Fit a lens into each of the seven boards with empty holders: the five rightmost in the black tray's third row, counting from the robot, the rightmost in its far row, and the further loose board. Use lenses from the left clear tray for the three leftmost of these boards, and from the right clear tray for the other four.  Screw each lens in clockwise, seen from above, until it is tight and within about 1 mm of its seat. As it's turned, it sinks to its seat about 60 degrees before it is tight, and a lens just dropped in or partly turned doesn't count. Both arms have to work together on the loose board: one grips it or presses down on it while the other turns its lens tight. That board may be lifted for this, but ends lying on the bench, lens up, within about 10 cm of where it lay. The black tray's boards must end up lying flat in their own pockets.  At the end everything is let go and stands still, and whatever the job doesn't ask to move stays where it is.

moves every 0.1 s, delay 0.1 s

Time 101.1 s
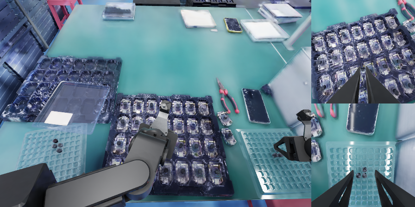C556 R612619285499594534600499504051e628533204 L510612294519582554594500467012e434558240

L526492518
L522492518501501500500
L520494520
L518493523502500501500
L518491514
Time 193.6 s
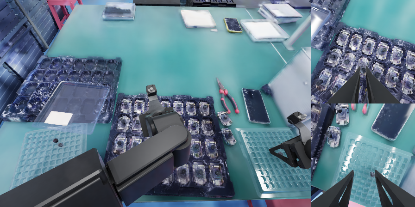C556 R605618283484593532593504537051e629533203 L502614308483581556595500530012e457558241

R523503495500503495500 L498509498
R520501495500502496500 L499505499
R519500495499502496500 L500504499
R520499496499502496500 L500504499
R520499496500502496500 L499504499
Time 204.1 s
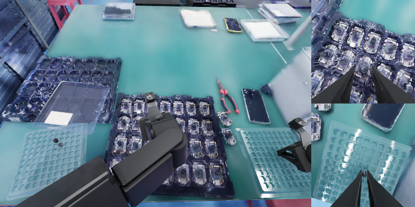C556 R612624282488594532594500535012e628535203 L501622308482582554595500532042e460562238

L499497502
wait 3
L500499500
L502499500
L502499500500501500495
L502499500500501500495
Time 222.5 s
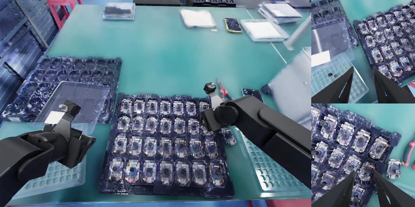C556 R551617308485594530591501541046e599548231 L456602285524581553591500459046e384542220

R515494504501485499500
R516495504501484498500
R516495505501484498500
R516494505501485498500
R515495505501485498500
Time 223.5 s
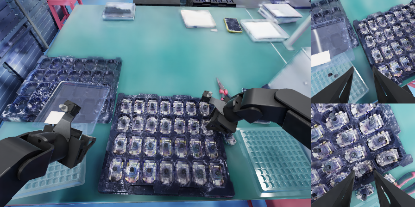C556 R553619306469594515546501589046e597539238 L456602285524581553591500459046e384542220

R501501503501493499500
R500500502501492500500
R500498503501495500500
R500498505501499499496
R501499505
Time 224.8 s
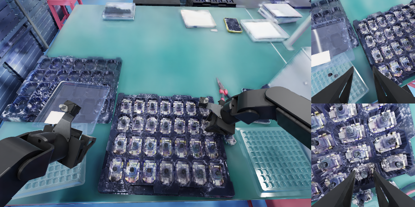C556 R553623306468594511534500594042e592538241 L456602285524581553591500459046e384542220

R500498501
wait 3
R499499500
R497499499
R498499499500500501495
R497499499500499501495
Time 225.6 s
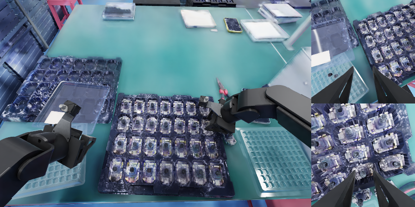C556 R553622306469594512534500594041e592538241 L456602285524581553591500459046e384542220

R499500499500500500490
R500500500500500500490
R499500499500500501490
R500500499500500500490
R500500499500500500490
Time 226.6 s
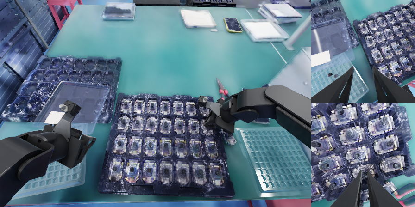C556 R552622306468594512534500594012e592538241 L456602285524581553591500459046e384542220

R502500500500500500495
R500502497500505500505
R498505494500509500500
R495508488500513501500
R495511486499517502500
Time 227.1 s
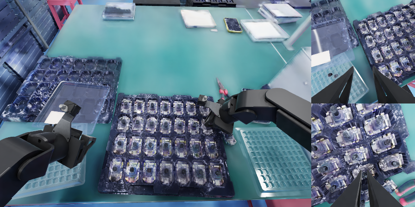C556 R552622307471594516543498590012e594539239 L456602285524581553591500459046e384542220

R495511486499517502500
R495510486498517502500
R494510486497517501500
R495510486497517501500
R495510486498517502500
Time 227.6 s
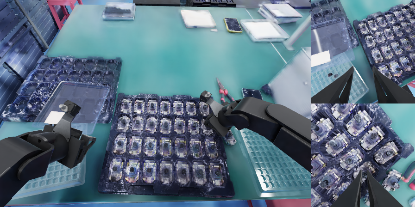C556 R553622307478593528573497569012e600545233 L456602285524581553591500459046e384542220

R495510486498517502500
R495511486497516501500
R495511487497516501500
R495510489497518501500
R494509491497518502500
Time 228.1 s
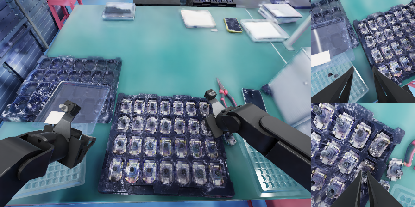C556 R554622306487593534591497541012e601550229 L456602285524581553591500459046e384542220

R491509493497517502500
R490508494498517502500
R490508495498518502500
R491507495498518502500
R492506496498518502500
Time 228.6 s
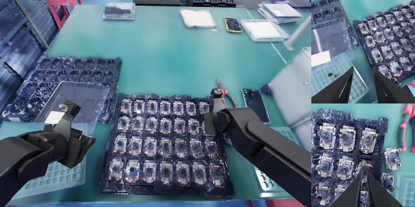C556 R555622306499593536600498506012e597555229 L456602285524581553591500459046e384542220

R493504498498518502500
R495502498498518501500
R497501499499518501500
R497501499499511502500
R496501500500503502500
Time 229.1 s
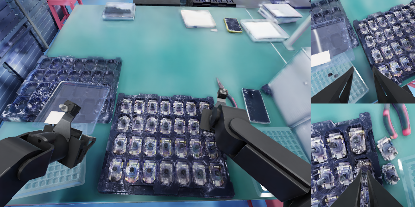C556 R555622305510594533597498475012e591558231 L456602285524581553591500459046e384542220

R497501500
R497501500
R497501499
R497501499
R497501500
R497501500
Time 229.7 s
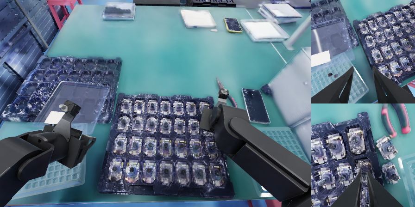C556 R555622305510594533596499473012e591559231 L456602285524581553591500459046e384542220

R497501500
R497501500
R497501500
R497501500
R501499500500500500535
R505497501500500500535
R507495501500500500525
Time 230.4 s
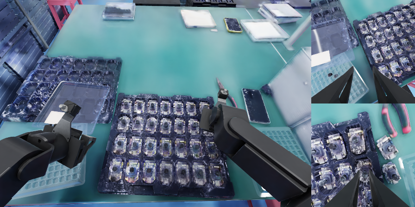C556 R555622305509594533596500473031e591559231 L456602285524581553591500459046e384542220

R508493501500501500507
R509491502
R507489503
R508487503
R509484504
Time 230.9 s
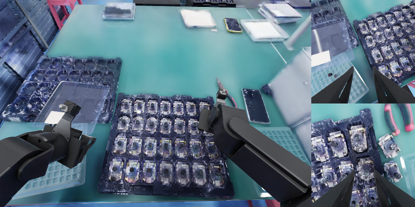C556 R553622304508595531597500474046e591559231 L456602285524581553591500459046e384542220

R510479505
R513476505
R524472494502500498500
R535470483502500497500
R541467477502500497500
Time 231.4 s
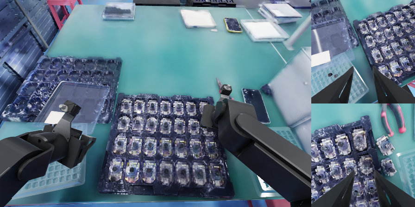C556 R555614303507595531596502473046e594556231 L456602285524581553591500459046e384542220

R536465476
R520477485
R510488495
R506496499
R505497500
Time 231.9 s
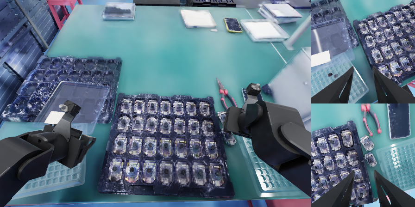C556 R565605296508594532596501473046e606550225 L456602285524581553591500459046e384542220

R505497500
R506497500
R505496500
R506496501
R505497501
R503499500
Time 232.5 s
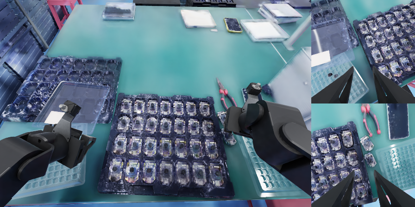C556 R566604296509594533596500473046e607549225 L456602285524581553591500459046e384542220

hold
hold
hold
hold
hold
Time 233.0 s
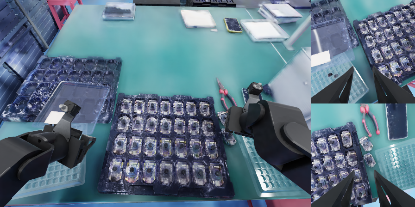C556 R566604296509594533596500473046e607549225 L456602285524581553591500459046e384542220

hold
hold
hold
hold
hold
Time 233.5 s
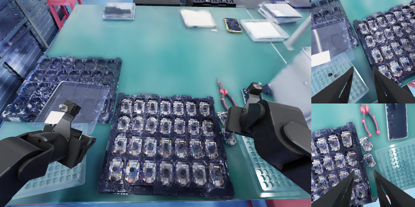C556 R566604296509594533596500473046e607549225 L456602285524581553591500459046e384542220

hold
hold
hold
hold
hold
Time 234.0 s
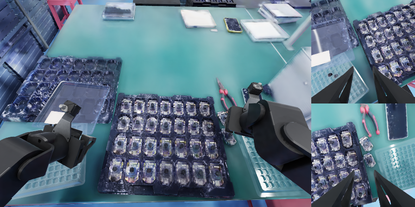C556 R566604296509594533596500473046e607549225 L456602285524581553591500459046e384542220

done
